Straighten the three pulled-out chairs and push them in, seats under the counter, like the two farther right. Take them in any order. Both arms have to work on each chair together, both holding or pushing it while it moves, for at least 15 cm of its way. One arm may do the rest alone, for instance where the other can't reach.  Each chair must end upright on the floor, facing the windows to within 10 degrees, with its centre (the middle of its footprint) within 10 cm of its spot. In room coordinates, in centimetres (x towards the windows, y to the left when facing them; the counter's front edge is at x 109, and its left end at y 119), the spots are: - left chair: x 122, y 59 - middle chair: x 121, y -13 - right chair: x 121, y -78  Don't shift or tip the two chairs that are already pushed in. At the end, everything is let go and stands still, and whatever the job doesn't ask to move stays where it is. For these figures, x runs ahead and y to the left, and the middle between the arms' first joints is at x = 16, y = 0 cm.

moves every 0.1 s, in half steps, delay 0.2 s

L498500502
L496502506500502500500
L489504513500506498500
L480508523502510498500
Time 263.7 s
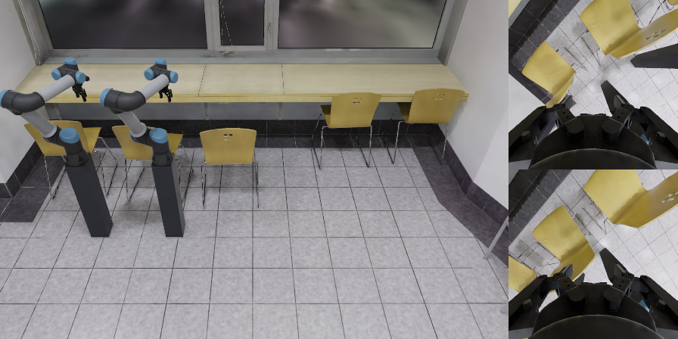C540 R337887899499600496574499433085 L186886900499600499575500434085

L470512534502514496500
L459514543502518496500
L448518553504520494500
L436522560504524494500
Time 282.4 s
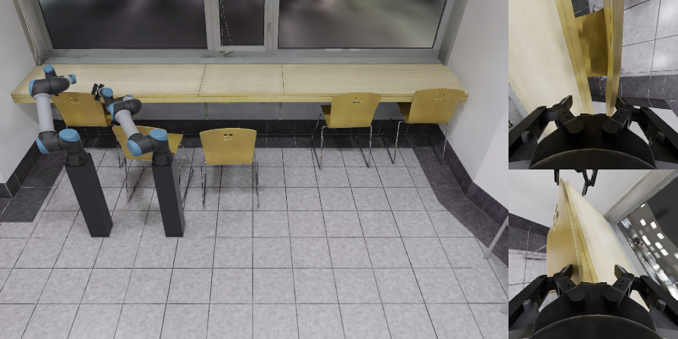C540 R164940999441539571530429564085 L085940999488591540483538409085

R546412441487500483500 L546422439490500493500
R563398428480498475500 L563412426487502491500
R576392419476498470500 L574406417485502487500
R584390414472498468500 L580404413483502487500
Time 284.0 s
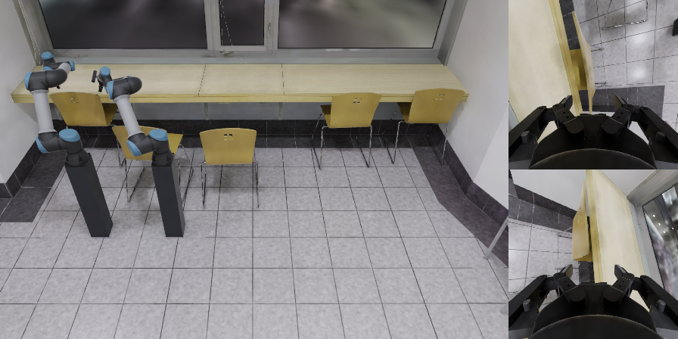C540 R186912999457571556509442581085 L106912999500597526484525405085

hold
hold
hold
hold
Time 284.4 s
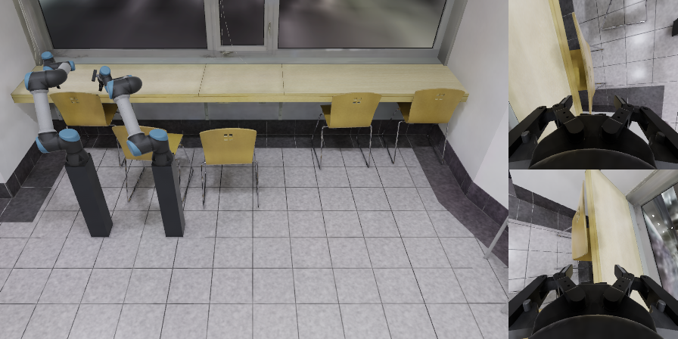C540 R186911999457571556509441581085 L106912999500597526484525405085

hold
hold
hold
R498504500
R498504500
R498504500
R500504500
R500504500
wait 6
R508496501
R530484500500502498500
R566468499498502494500
R613446494499504488500
R661424485497506484500
R709408470496506478500
R748398447494508476500
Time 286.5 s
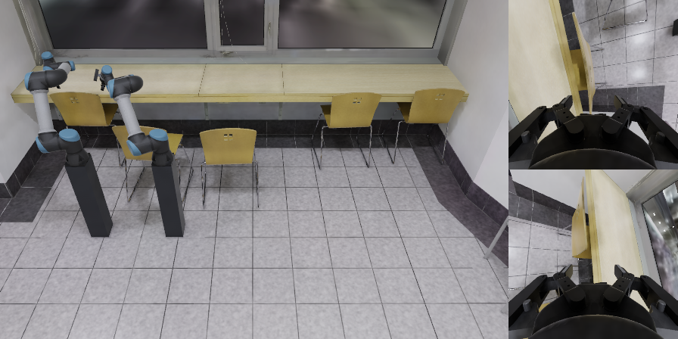C540 R193909999459572556508442581085 L106912999500597526484525405085

R702418452493506479500
R726418427492506477500
R748422399490508475500
R701440412491506479500
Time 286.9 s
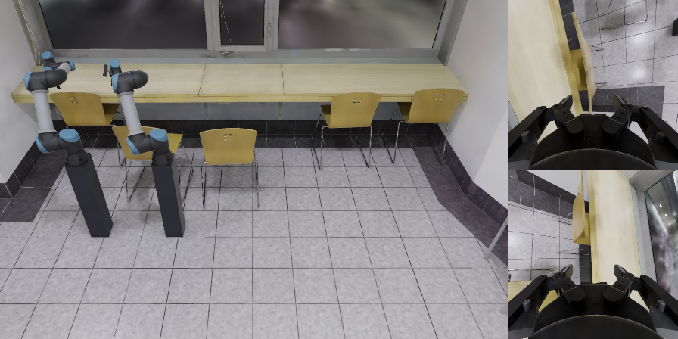C540 R218899999468577555505443582085 L106912999500597526484525405085

R729444377490506477500
R745454342488506475500
R698466367489504481500
R716480330485506479500
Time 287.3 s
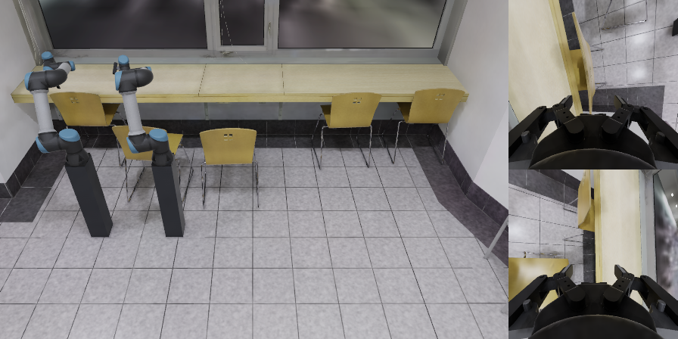C540 R248891986477582552502447585085 L106912999500597526484525405085

R655488368489504483500
R674504332485504481500
R687522292483504479500
R650522326485504483500
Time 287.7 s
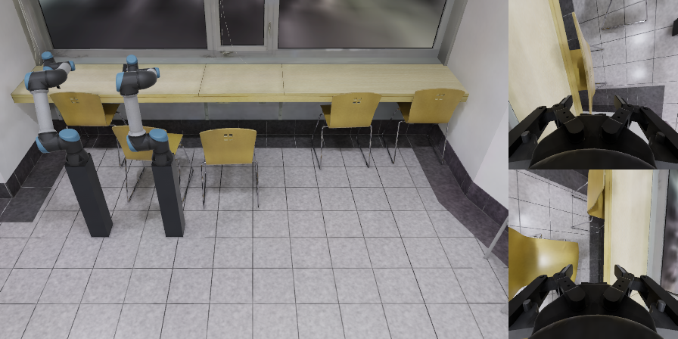C540 R269889970484586548500451587085 L106912999500597526484525405085

R657542292483504483500
R650562272481504483500
R617556316485502487500
R612576297481502487500
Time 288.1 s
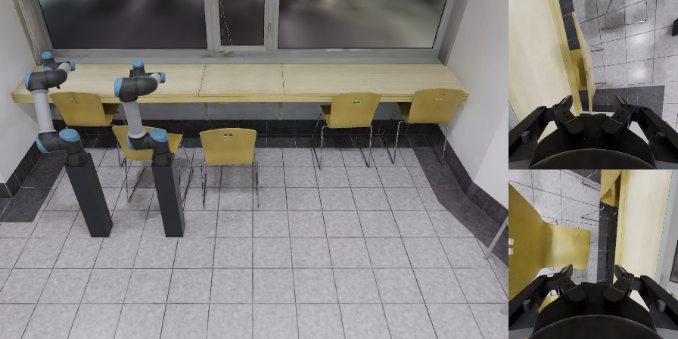C540 R289891948492590543498457590085 L106912999500597526484525405085

R601592290481502489500
R593610278479502489500
R570592324483502491500
R558598332483502491500
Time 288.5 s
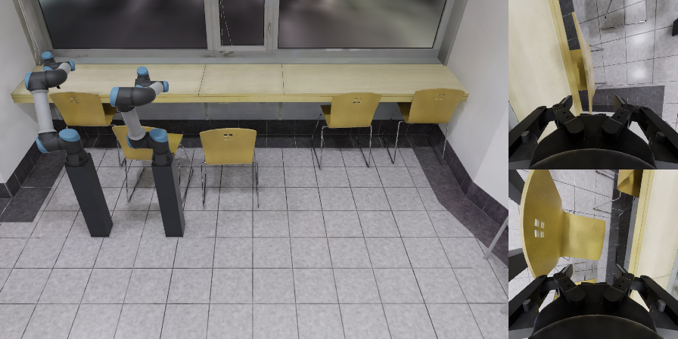C540 R305901920498594535496465594085 L106912999500597526484525405085

R547600347484502493500
R538600358484500493500
R530592378486500495500
R520572407490500497500
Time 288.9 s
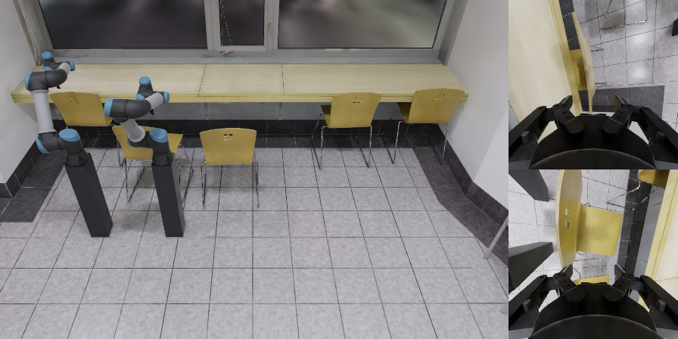C540 R311912902501596529496471596085 L106912999500597526484525405085

R512548439494500498500
R509530463
R503516480
R503508488
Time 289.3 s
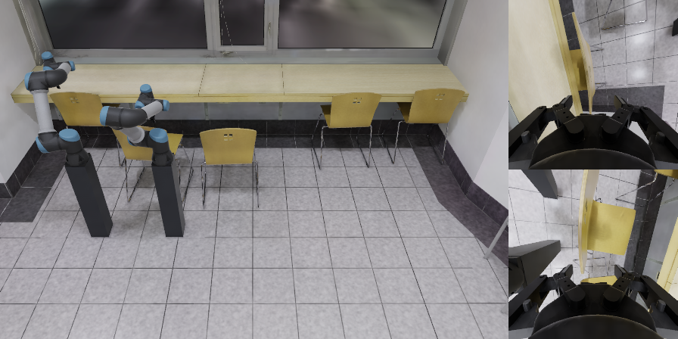C540 R314921891502597525496476597085 L106912999500597526484525405085

R503504492
R502502494
R502502496
hold
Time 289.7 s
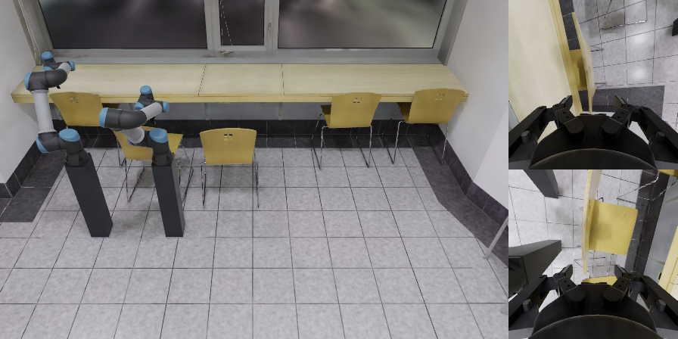C540 R314922889502597524495476597085 L106912999500597526484525405085

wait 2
L514500501
L550496503
L608490501498500498500
L679480498
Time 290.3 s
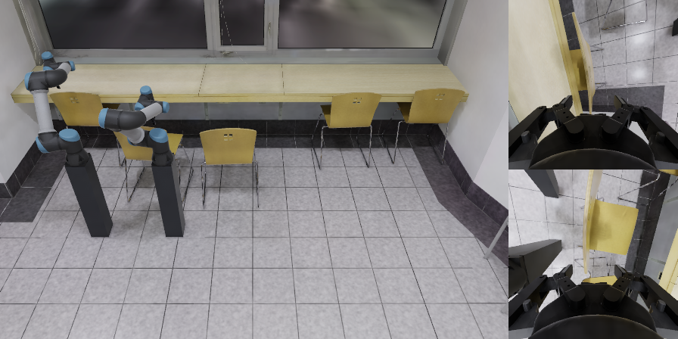C540 R314922888503597524495476597085 L107912999500597526484525405085

L750472485496502498500
L714474485
L757472464496504500500
L799472436496504500500
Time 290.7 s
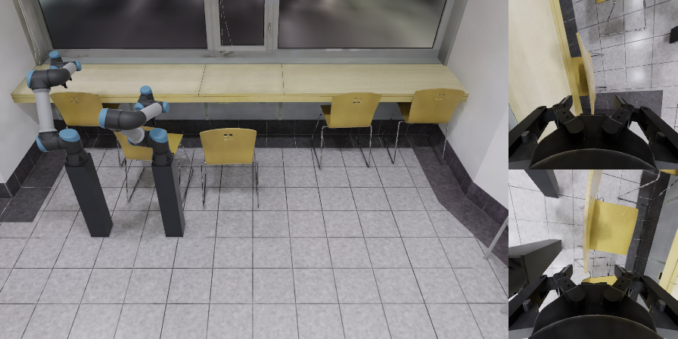C540 R314922888503597524495476597085 L125911999501597524484524404085

L745478443
L787478409496504500500
L712484424
L754486385
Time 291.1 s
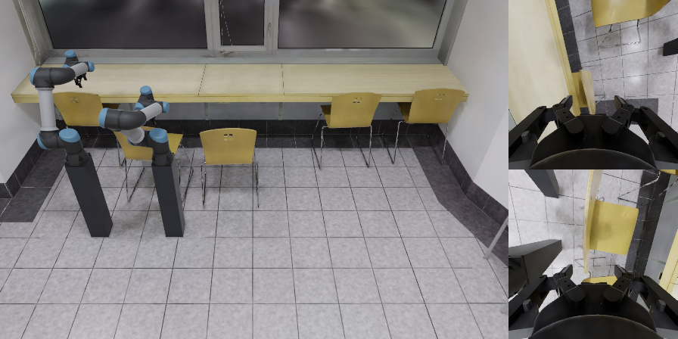C540 R314922888503597524495476597085 L157908998501597522483522404085

L691490407
L734492362498504502500
L676494390
L711500342
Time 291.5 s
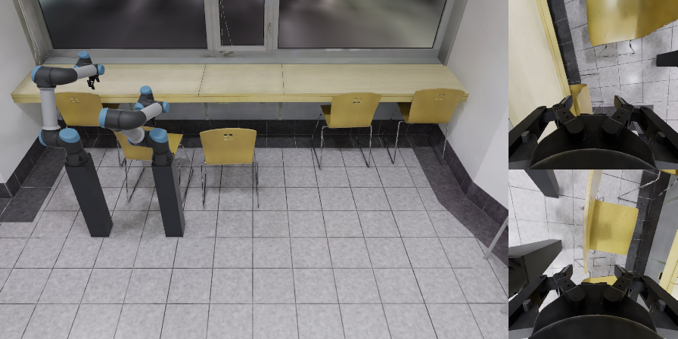C540 R314922888503597524495476597085 L188906986502598521482521404085

L659500373
L686508326502504502500
L695518283
L655516316
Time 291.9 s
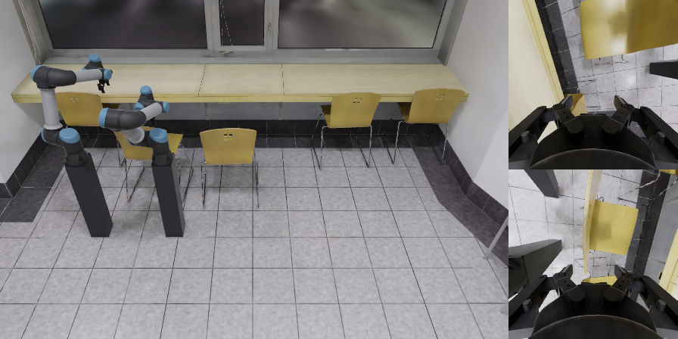C540 R314922889503597524495476597085 L211906969501598520481520404085

L653526286504504500500
L634536269504506500500
L601530314504504500500
L588540300504506500500
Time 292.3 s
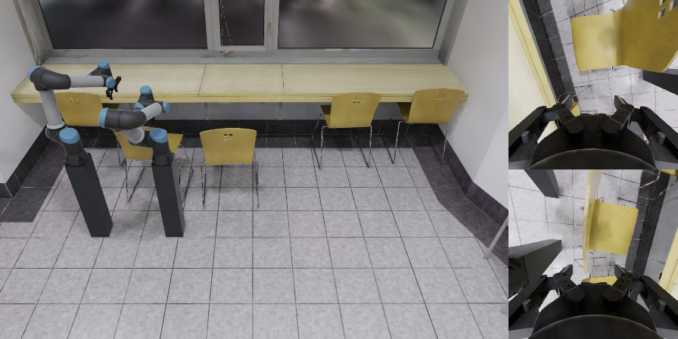C540 R314922889503597524495476597085 L229908948500598521479520404085

L570546300506506498500
L554554295506506498500
L540558304506506498500
L524556329506504496500
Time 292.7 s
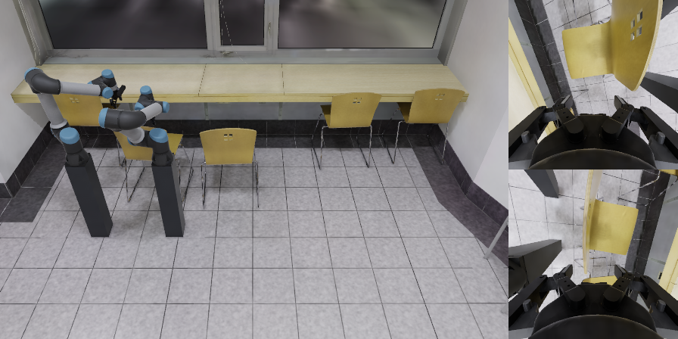C540 R314922889503597524495476597085 L241913923501598522477522405085

L511550362506504496500
L505538402504502498500
L500526438
L498516466
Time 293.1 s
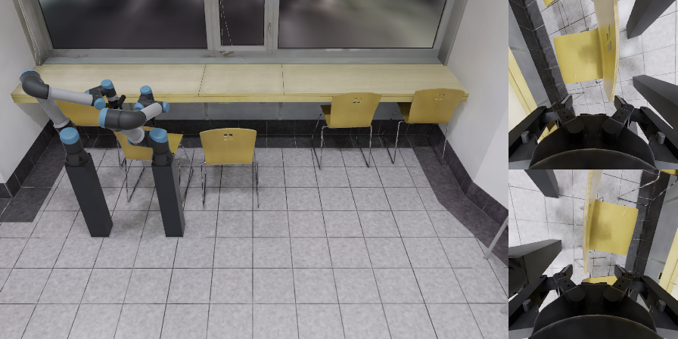C540 R314922889503597524495476597085 L245920901502597525475525406085

L499508482
L499504490
L498502494
L498502496
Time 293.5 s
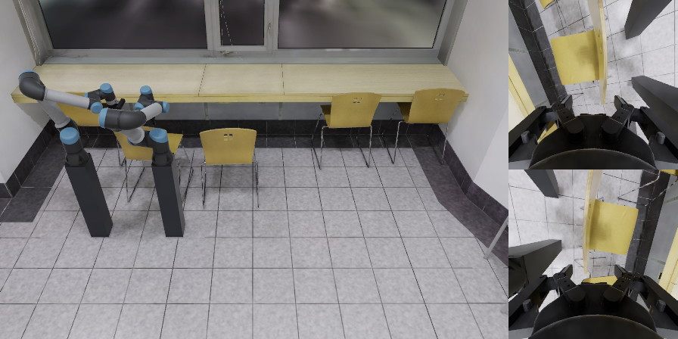C540 R314922889503597524495476597085 L246922897502597525475525406085

hold
hold
hold
hold
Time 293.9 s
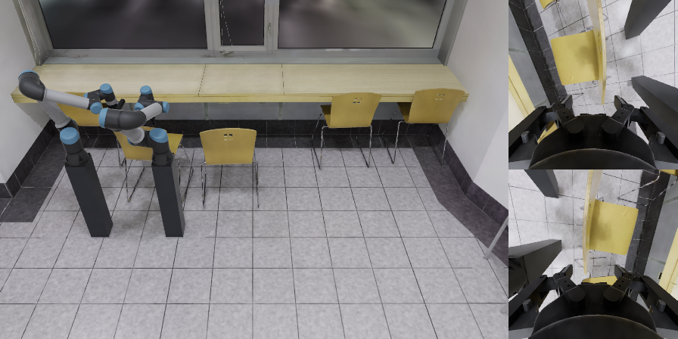C540 R314922889503597524495476597085 L245922896502597525475525406085

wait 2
R498512500 L500512502
R498524502 L500522504
R498536502 L500534504
R498546500 L500542504
R498550500 L498548504
R500552500 L498550504
